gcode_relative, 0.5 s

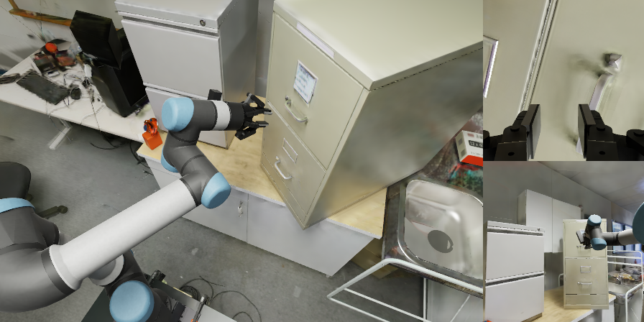R 564 -176 540, 71 -51 -48, 53 -7 85, 28. Camera 24 -355 1105, 53 25 -81, 42 -91 -1

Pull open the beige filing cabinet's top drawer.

G91 G1 X37.6 Y-36.0 Z-16.2 A3.0 B-2.5 C-2.9 S28.1
